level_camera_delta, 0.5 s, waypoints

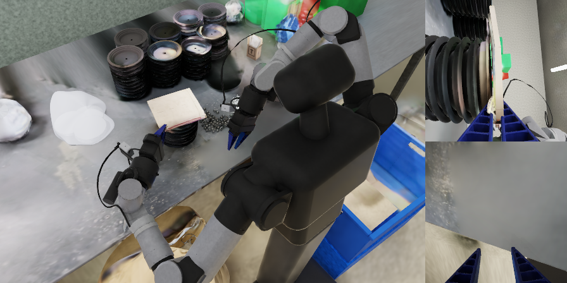R 70 931 732, -39 86 -31, 68 50 53, 37. L -168 817 727, 22 -3 98, 1 -100 -3, 10. Camera 987, 0 78 63, 100 0 0

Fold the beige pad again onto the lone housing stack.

R500500500500500500501 L501504499497501499490
